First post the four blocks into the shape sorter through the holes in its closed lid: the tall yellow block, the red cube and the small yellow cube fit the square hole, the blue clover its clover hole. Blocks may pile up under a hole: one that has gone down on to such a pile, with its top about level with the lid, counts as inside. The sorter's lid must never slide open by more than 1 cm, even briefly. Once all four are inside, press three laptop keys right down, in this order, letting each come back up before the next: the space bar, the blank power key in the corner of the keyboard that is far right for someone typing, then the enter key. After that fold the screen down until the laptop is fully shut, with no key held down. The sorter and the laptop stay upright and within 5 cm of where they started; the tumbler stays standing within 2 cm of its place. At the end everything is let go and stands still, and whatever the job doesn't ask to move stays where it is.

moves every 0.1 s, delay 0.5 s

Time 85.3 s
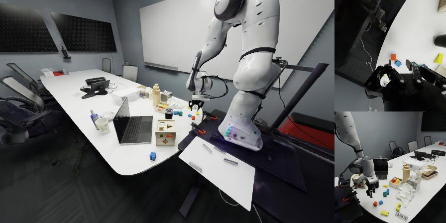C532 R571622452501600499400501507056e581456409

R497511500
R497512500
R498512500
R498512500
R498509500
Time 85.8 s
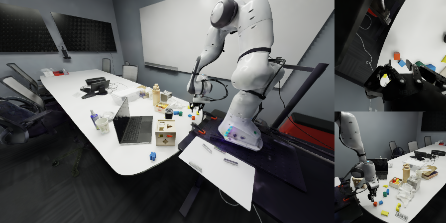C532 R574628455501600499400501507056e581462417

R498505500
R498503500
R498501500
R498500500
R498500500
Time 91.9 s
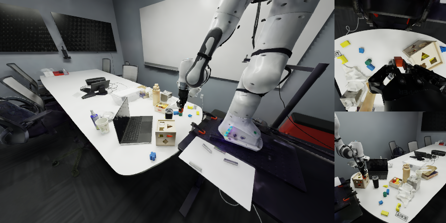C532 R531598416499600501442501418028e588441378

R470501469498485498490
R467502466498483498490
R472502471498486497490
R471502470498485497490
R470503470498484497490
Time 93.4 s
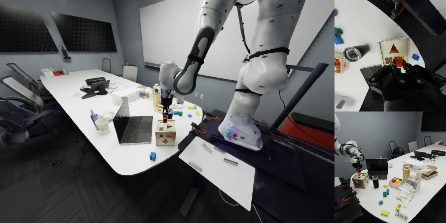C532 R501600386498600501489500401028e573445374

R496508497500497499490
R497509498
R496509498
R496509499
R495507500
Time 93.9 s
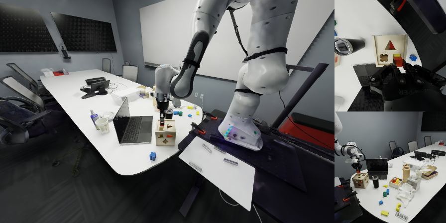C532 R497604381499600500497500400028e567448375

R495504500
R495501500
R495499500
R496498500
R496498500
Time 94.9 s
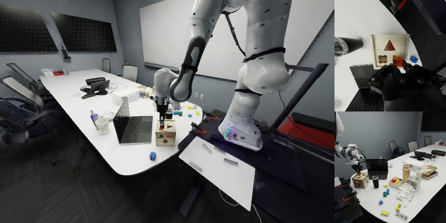C532 R497608381500600500499500400028e563451376

hold
R501503500
R501506500
R501509500
R500508500
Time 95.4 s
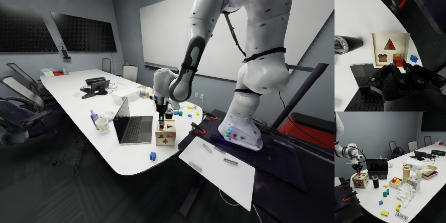C532 R496608381500600500499500400028e563451375

R499508499
R498508499
R498506499
R498504499
R498502500
R498501500
hold
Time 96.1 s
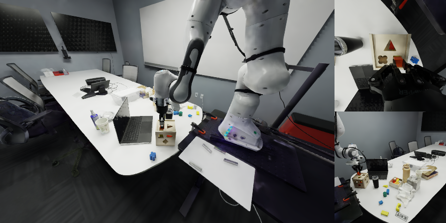C532 R497610381501600500500500400028e561452376

hold
hold
hold
R500503500
R500505500
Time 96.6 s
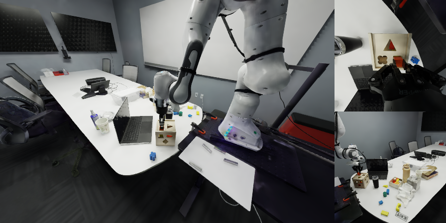C532 R496611381500600500500500400028e560452376

R500507500
R500507500
R500505500500501499514
R500503500500501499509
R499501500500500500509
hold
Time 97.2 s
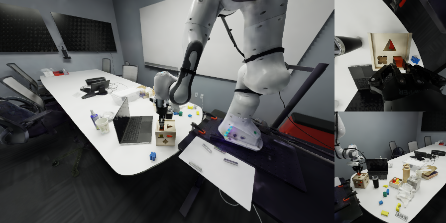C532 R496612381500600500499500400028e559453376

hold
hold
hold
hold
hold
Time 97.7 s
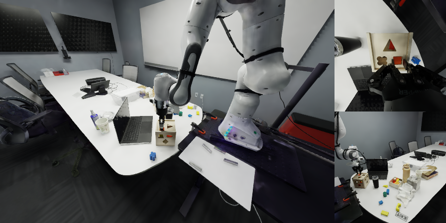C532 R496614381500600500499500400037e558454376

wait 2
R501489499500502500500
R500478499500504500500
R496474486500508500500
R493472472500512499500
R494475463499512498500
R492483455499512497500
R491490453499512497500
R490496454499512497500
R489500454499512497500
R488505453498512497500
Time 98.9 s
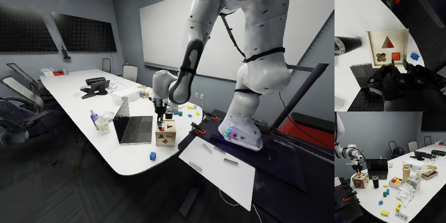C532 R493609378498600501492501400037e560452374

R488508454498512497500
R490520461499510496527
R492531467499509496527
R493538474499508496524
R494541485499506497514
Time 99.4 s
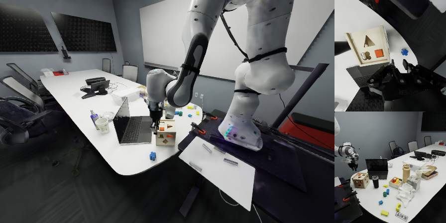C532 R487606361497600501480501402037e560452367

R495540493499504498505
R496535498500503499500
R497529500
R497523499
R497516498
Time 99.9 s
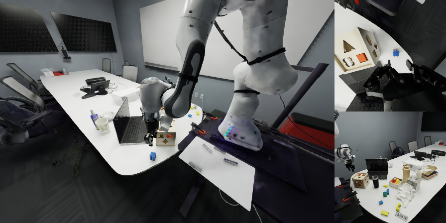C532 R484613348499600500471500404062e553457362

R497512498
R498511498
R499510499
R499511499
R499512499
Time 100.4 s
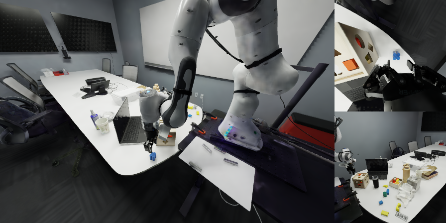C532 R484625347500600500469501405064e544465360

R499510499
R499507499
R500504499
R500502499
hold
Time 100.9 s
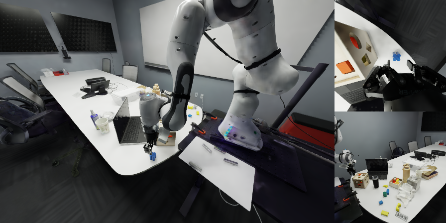C532 R483628347500600500469501405064e542467359

hold
hold
hold
hold
hold
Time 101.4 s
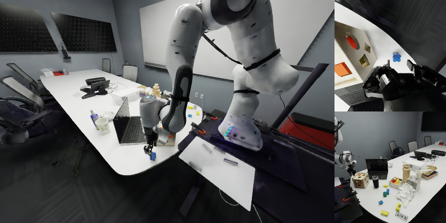C532 R483630347500600500469501405064e540469359

R499508500
R499516501
R499516500
R499519500500499500500
R498518500
R498517500
R498515500
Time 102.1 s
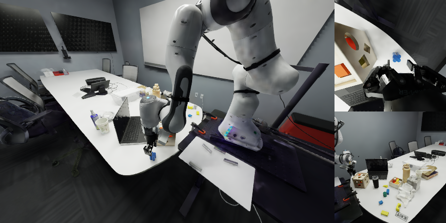C532 R483631347500600500468501405064e540470359

R498511500
R498509500
R499508500
R499509500
R499510500
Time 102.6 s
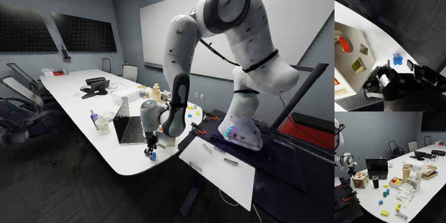C532 R483637347500600500469501405064e536474358

R499507499
R499504499
hold
hold
hold
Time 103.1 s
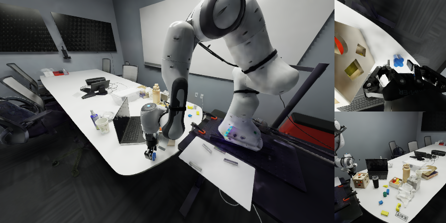C532 R483641347500600501469501405064e535477358

hold
R501500500500500500460
R501500500500500500460
R501500500500500500460
R501500500500500500460
R501500500500500500460
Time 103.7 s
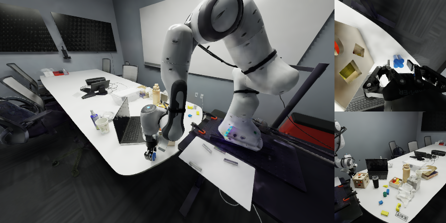C532 R482642347500600500469501405064e534479358

R501500501500500500465
R501500501500500500465
R501500501500500500465
hold
hold
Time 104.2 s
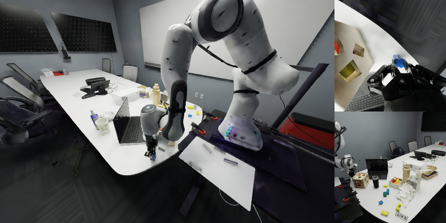C532 R482642347500600501469501405035e534479358

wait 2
R501487500499498500490
R501475500499497500490
R501452500499495500490
R502431500499493499490
R507415505500491498490
R510430506500493497490
R514428510500493497490
R519430519500492497490
R521426528500491497490
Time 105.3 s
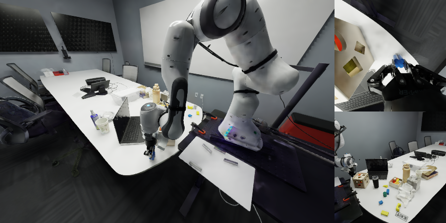C532 R481638347498600500470500404035e536475358

R524430544500490497490
R527436556500490497490
R529454557499491498490
R528470553499492498490
R527482546499492498490
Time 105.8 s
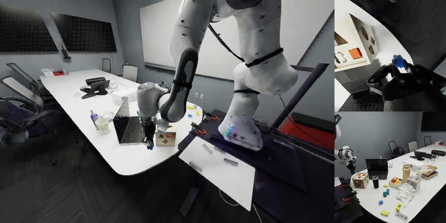C532 R480615349498600500478500403035e550459363

R522489531499494497490
R519494530498494497490
R517496533498494498490
R518498540499494498490
R515497534499495499490
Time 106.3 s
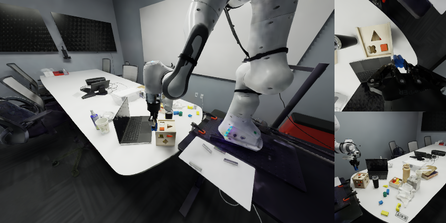C532 R486598370498600501487501401035e565448370

R513502531499496499490
R510505526499496500490
R509507524499496500490
R507509522499496500490
R505509519499496501490
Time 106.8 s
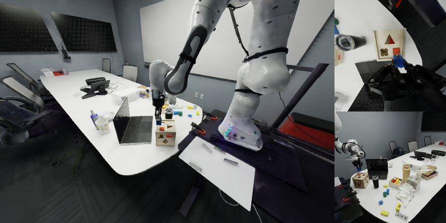C532 R491599383500600501493501400035e568448374

R502506513499497501490
R500507508499497501490
R499507504
R498508502
R498509502
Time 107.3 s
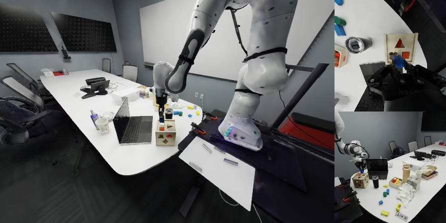C532 R495601393501600501496501400035e568448377

R498509503
R498510503
R497507504
R497504504
R496501504
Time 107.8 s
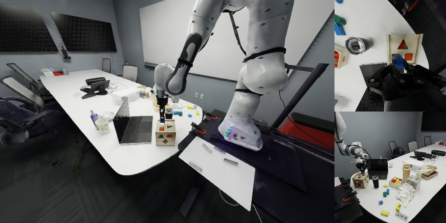C532 R496604395501600501497501400035e566450379

R495499504
R495498504
R495498504
R496498503
R497499503
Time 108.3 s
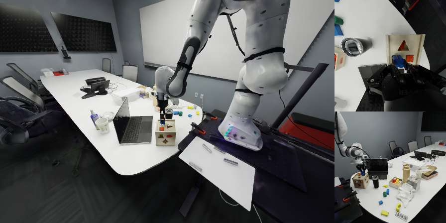C532 R497608395501600500497500400035e563451379

hold
hold
hold
R501500498
R501500498
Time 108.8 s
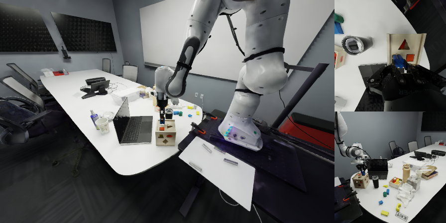C532 R496607396500600500499500400035e563451380

R501500498
R501500498
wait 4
R500502499
R499505498500502499490
R499506498
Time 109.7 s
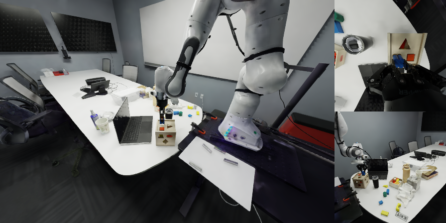C532 R496607396500600500499500400035e563451380

R498508498
R497508498
R497506499
R496504499
R497503499
R497503499
R497503499
R497503499
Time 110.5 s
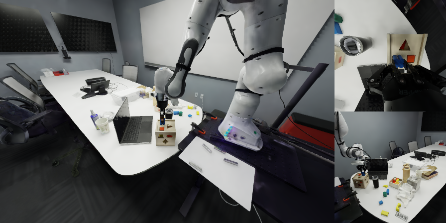C532 R496609396501600500499500400035e562452381

R497503499
R497503499
R498503499
R499502500
R500499502
R500497502
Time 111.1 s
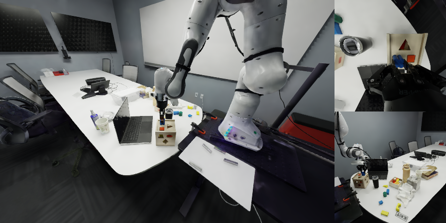C532 R496610396501600500498500400035e561452381

R500496502
R500496501
R501496501
R501497500
R501497500
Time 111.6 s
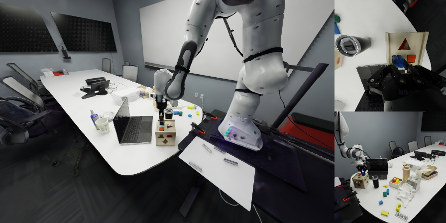C532 R495611395501600500498500400035e560453381

R501497500
R501497500
R501497501
R502498500
R502498500
R502499500
R503500500
R503500500
R502501500
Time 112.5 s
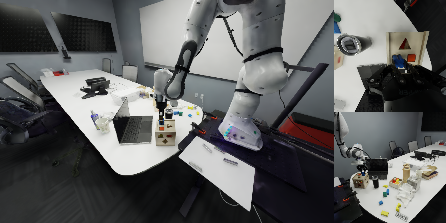C532 R495611395500600500498500400035e560453381

R502501499
R502501499
R502500499
R502501499
R501502499
R500504500
R500507500
R500508500
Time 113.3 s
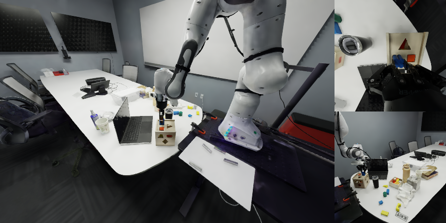C532 R495610396500600500497500400035e561453380

R500508500
R499508500
R499508500
R499508500
R499508500
R498506500
R497504500
R497502500
R496500500
R496499500
R496498500
